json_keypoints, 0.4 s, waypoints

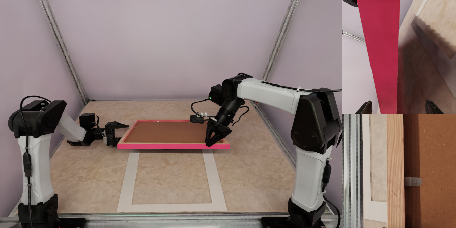R 246 -139 160, -39 47 -79, 89 -1 -45, 14. L 388 225 66, 12 -99 -8, -46 1 -89, 58. Camera -174 3 649, 77 0 -64, 0 -100 -1
{"right": {"points": [292.7, -196.2, 254.2, 230.3, -139.0, 167.3, 260.8, -139.5, 151.9]}, "left": {"points": [373.4, 343.5, 75.8, 369.7, 225.2, 31.8, 406.0, 224.2, 101.1]}}

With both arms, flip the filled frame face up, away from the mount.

{"right": {"points": [291.6, -195.6, 255.3, 235.9, -138.2, 165.2, 253.9, -138.2, 156.4]}, "left": {"points": [389.9, 307.7, 78.5, 381.9, 187.7, 63.8, 396.4, 187.6, 93.1]}}
